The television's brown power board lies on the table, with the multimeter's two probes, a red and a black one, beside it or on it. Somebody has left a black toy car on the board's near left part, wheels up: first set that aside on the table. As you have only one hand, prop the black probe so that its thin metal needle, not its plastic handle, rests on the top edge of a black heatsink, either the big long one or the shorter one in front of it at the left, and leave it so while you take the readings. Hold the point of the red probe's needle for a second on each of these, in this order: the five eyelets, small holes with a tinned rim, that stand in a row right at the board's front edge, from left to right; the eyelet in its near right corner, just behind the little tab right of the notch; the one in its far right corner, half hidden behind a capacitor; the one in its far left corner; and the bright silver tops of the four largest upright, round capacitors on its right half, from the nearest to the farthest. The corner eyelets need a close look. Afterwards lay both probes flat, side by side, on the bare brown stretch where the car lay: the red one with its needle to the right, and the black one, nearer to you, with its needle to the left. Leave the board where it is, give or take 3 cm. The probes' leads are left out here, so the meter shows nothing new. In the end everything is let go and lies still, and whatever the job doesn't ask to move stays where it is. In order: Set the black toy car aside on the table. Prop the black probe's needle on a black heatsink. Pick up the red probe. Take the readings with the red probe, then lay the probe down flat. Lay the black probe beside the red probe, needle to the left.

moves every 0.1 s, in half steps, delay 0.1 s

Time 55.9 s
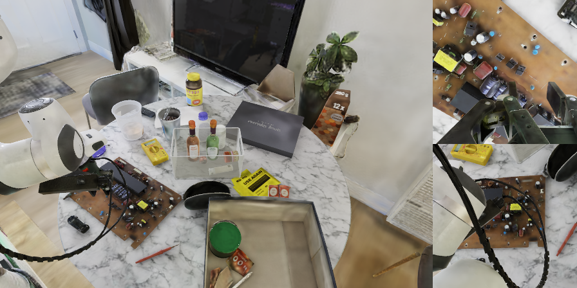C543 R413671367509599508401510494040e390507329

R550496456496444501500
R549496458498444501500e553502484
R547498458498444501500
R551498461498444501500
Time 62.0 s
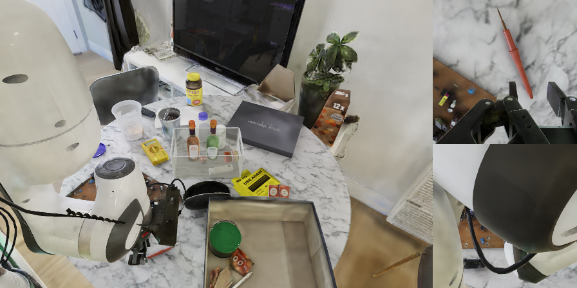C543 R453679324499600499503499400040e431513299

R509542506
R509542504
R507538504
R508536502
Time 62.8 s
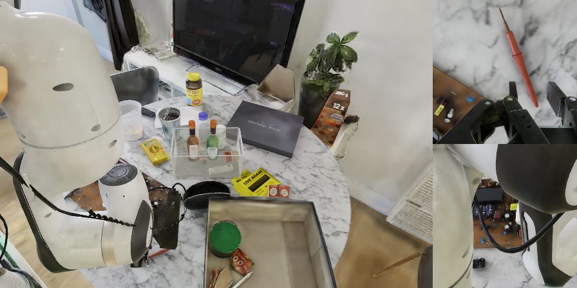C543 R453684324499600500502500400040e436518304

R506524499
R506524499
R506522499
R506522499
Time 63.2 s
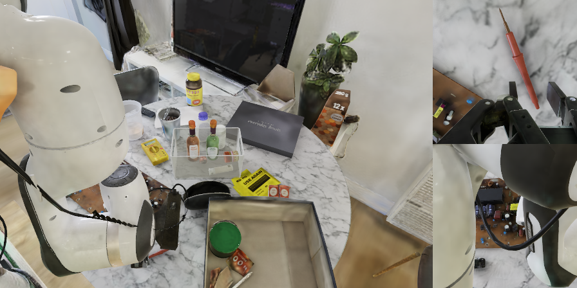C543 R453685325499600500502500400040e437519305

R506522499
R504520499
R504518499
R504514501
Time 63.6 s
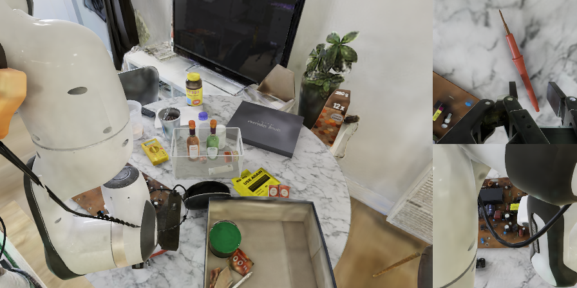C543 R454686324499600499503499400040e438521305

R502508500
hold
hold
R500496500
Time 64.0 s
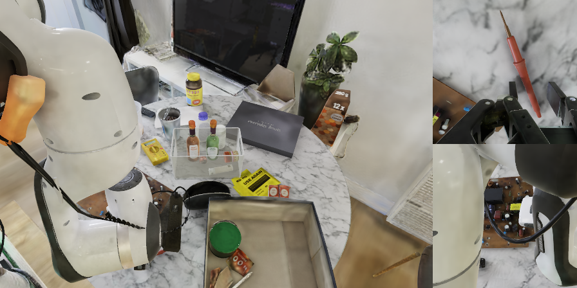C543 R454688325498600499503499400040e440523307

R500496500
R500496500
R500496500
R500496500
R500496500
R500496500
R500496500
R500496500
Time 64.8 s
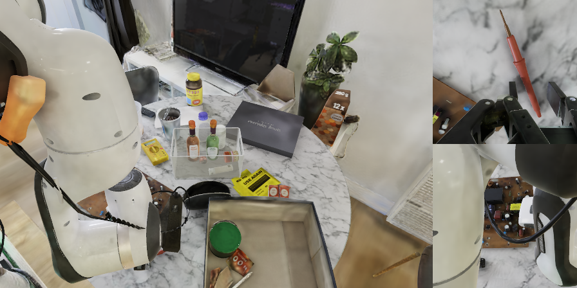C543 R454688324498600499503499400040e440523307

R502496500
R502496500
hold
hold
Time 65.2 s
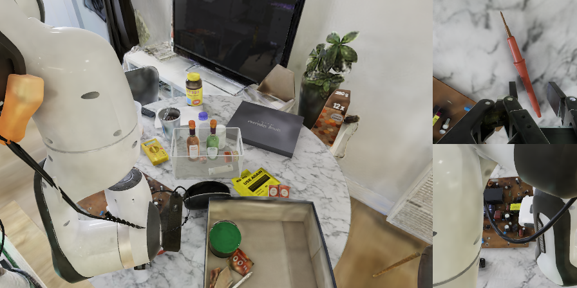C543 R454688325498600499503500400040e440522307

hold
R497500497
R497500497
R497500497
R497500497
R497500497498500500460
R499500498498500500460
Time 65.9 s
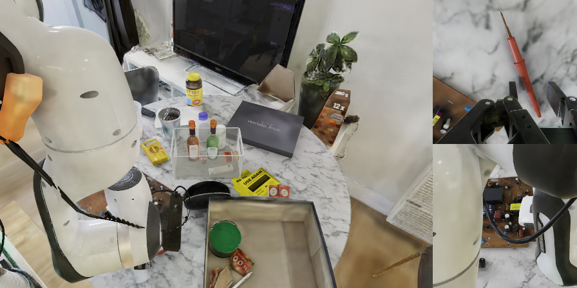C543 R454688325498600499503500400039e439522307

R499500498498500500463
R500500498498500500473
R500500498498500500482
R502500499498500500492
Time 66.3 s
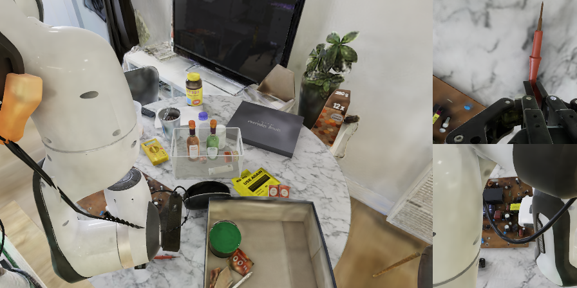C543 R454688325498600499503499400008e439522307

R502500499498500500492
R502500499500498500492
hold
hold
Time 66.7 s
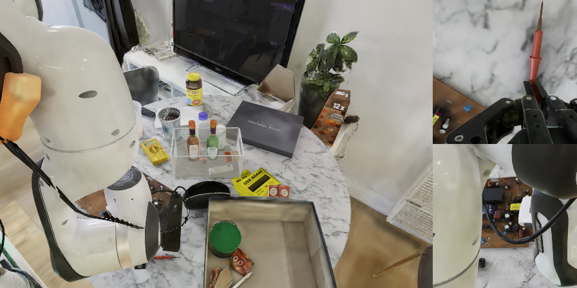C543 R454688324498600499503499400008e439522306

hold
hold
hold
hold
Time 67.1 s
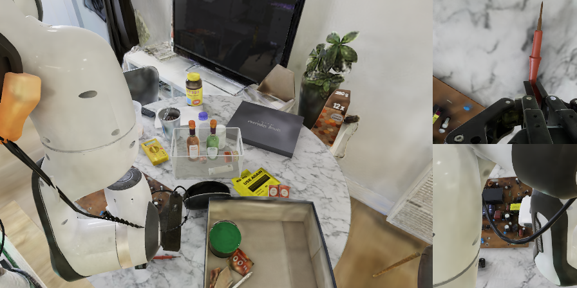C543 R454688324498600499504499400008e439522306

hold
hold
R500500500500500500522
R500500500500500500522
R498500500500500500521
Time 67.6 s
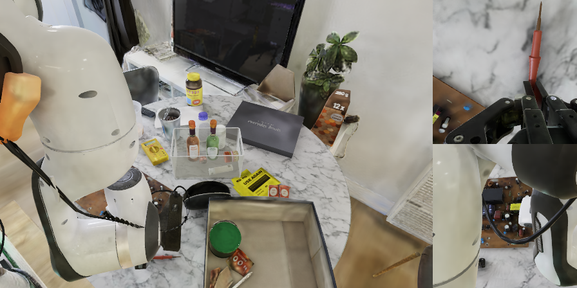C543 R454688324498600499504499400013e439522306

R500500500500500500512
hold
hold
hold
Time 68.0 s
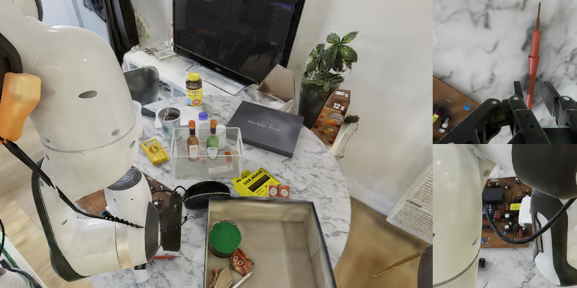C543 R454688324498600499504499400030e439522306

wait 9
R494498501499500496500
R502494500499500485500
R508488500501502471500
R524484502504506458500
R530480505505508452500
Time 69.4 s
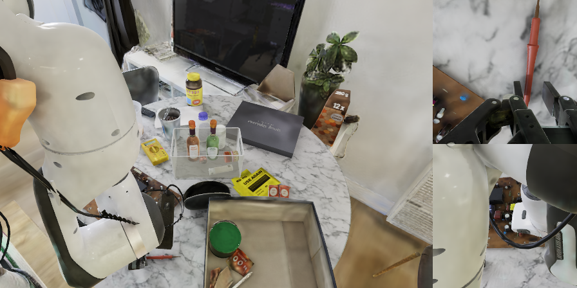C543 R452687323505600497506497400030e439521302

R523478508508508450500
R508474508507506452500
R500472510507504454500
R496470509507504454500
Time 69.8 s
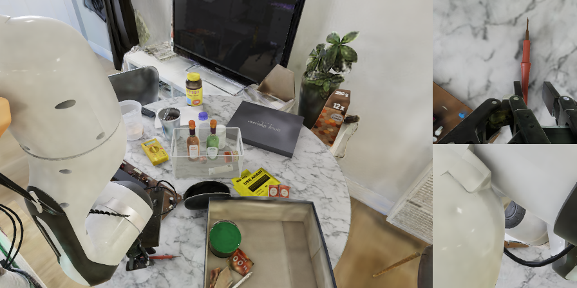C543 R457685323531595498504497400030e437518295

R496468509507504454500
R496468507507504454500
R494470509507502454500
R493474513508502457500
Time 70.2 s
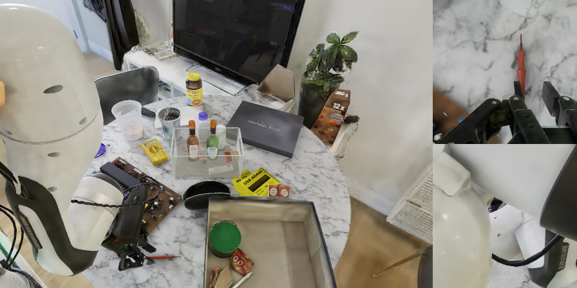C543 R458682322553585498502496400030e434516297

R490482516509500471500
R487492520510500486500
R489502518509500496500
R492506517508502500500
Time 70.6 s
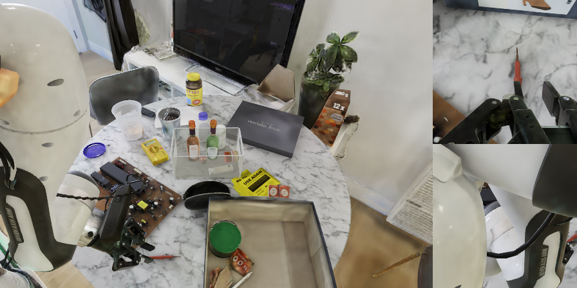C543 R458678322566575498502496400030e433515301

R492508517508502502500
R490508516508502502500
R490508516507500504500
R491508512
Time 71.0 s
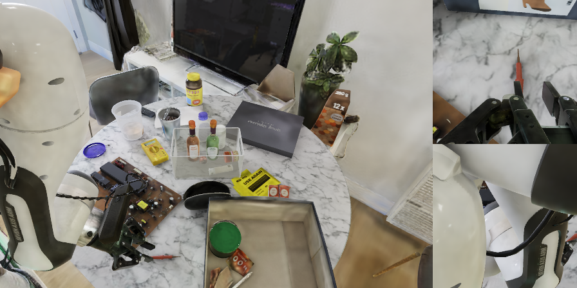C543 R458678323567574499501498400030e433515302

R495508505
R496508499
R499506498
R500504498
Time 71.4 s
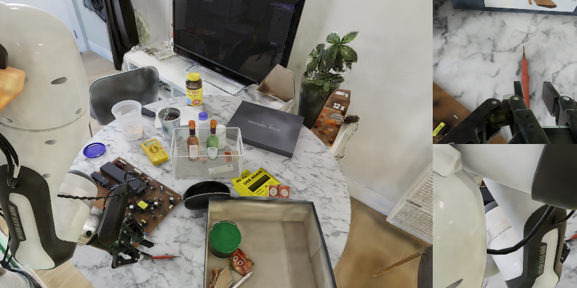C543 R457678324566575501502500400030e433516302

hold
hold
hold
hold
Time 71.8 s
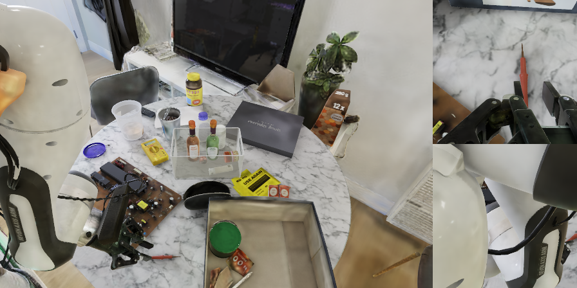C543 R456679324566575501501500400030e434516302

hold
hold
hold
hold
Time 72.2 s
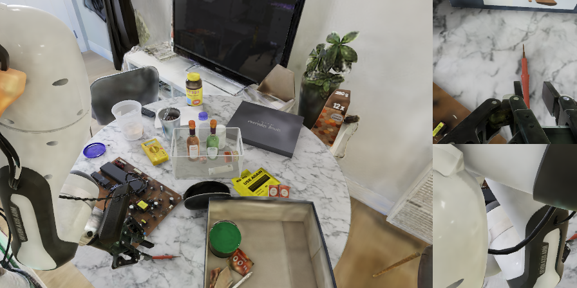C543 R457679324565576501501500400030e434516302

hold
R500512498
R500522498
R500522498
R500526500
R502528500
R502522500
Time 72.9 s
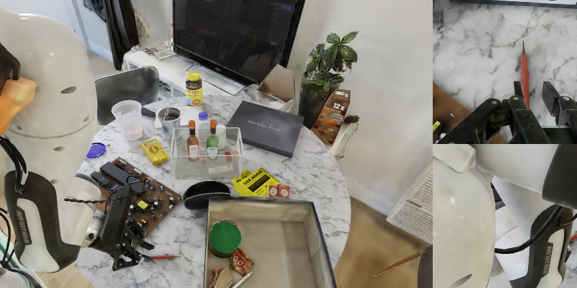C543 R457681324564576501501500400030e436518302

R502522500e524528518
R502520500e522526520
R503516503
R503514505
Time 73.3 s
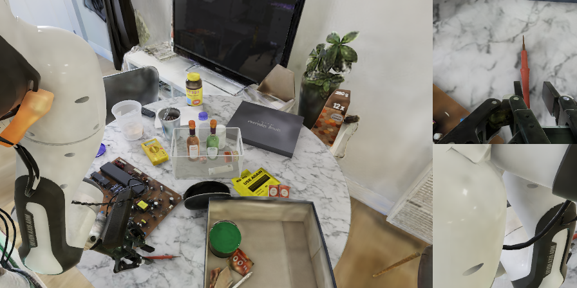C543 R457684324564577501502499400030e439521303

R501512502
R502512500501502494500
R500510498501502494500
R500510500
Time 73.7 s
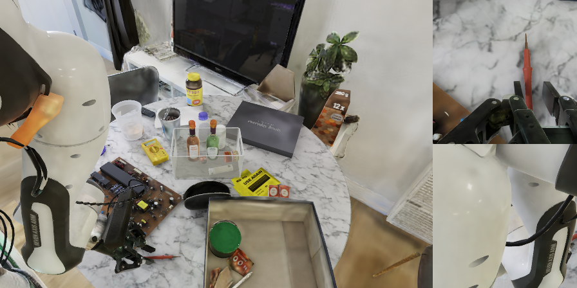C543 R457685324564577501502499400030e440522304

R500508500e506512518
R502506500e504510519
R501504502
R501504504
